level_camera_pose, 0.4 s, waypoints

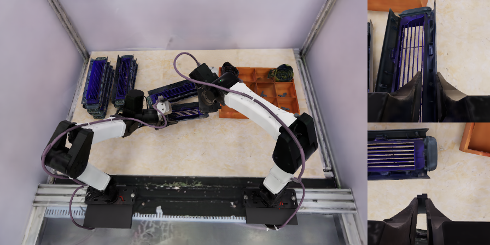R 39 781 479, -12 88 45, 99 9 10, 11. L -83 851 478, 92 34 18, 15 12 -98, 18. Camera 956, -5 88 48, 100 6 0
R510695370488588545599509510011 L479713370592534518515512402018

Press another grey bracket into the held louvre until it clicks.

R508698370495586550600506500005 L481713365595530504499516401000
